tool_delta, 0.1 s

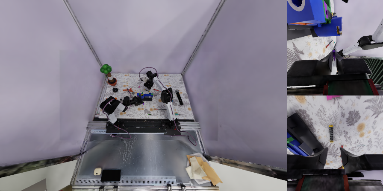R 77 886 630, -27 94 19, 43 -6 90, 50. L -12 875 418, 91 17 39, 20 -98 -5, 9. Camera 972, 0 87 50, 100 0 0

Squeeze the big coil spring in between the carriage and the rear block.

R499491512507502501501 L500500500500500500491
